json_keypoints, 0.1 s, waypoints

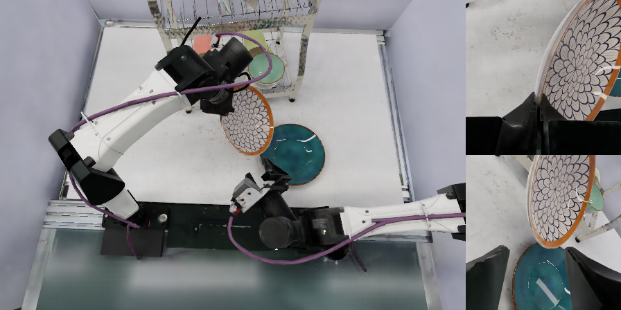R 121 -55 200, 84 49 -21, 51 -63 58, 61. L 272 40 231, 41 -11 -91, -10 -99 7, 4. Camera -38 -2 827, 30 1 -95, 4 -100 0
{"right": {"points": [19.9, -114.8, 224.7, 100.3, -30.0, 175.9, 142.0, -81.0, 223.1]}, "left": {"points": [222.8, 53.0, 339.3, 270.9, 28.2, 231.5, 273.3, 52.0, 229.8]}}

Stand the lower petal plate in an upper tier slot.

{"right": {"points": [29.7, -104.1, 226.0, 113.0, -17.5, 185.3, 152.0, -71.2, 233.3]}, "left": {"points": [222.2, 54.5, 354.6, 273.8, 26.2, 249.6, 275.7, 46.0, 247.1]}}
